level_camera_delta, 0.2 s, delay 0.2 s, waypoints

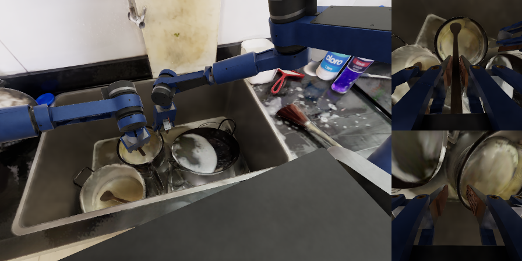R -160 712 504, -21 98 5, -90 -17 -41, 32. L -233 629 374, -26 90 35, 80 0 60, 12. Base. Head -21 55. Camera 532, -1 81 58, 100 1 0

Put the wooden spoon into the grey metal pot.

R500500500500500500501 L492500480500495500488 B500500500 E501499
